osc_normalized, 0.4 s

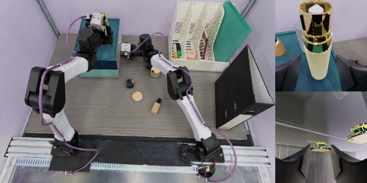R 574 122 50, 20 95 -25, 81 -2 59, 40. L 548 192 236, 98 -20 -2, -20 -98 0, 66. Camera -128 7 834, 48 1 -88, 4 -100 1

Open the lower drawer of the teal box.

[0.001, -0.136, 0.002, 0.001, -0.014, 0.011, 1.00, -0.109, 0.024, 0.040, 0.000, 0.000, 0.000, -0.54]
